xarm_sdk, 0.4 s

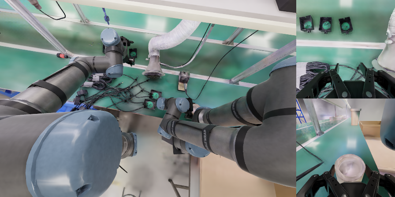R 217 -366 36, -5 -89 -45, -100 6 0, 88. L 541 136 150, 28 -4 -96, -15 -99 0, 67. Camera 72 2 769, 31 -2 -95, -3 -100 2
right.set_servo_cartesian([217.3, -366.1, 36.1, -179.9, -63.1, -93.4])
right.set_gripper_position(850)
left.set_servo_cartesian([540.8, 135.8, 150.2, -179.9, -16.6, -8.5])
left.set_gripper_position(650)

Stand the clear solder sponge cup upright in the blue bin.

right.set_servo_cartesian([218.5, -352.4, 43.5, -179.9, -63.0, -93.3])
right.set_gripper_position(406)
left.set_servo_cartesian([437.8, 133.5, 206.2, -180.2, -9.0, -22.1])
left.set_gripper_position(413)
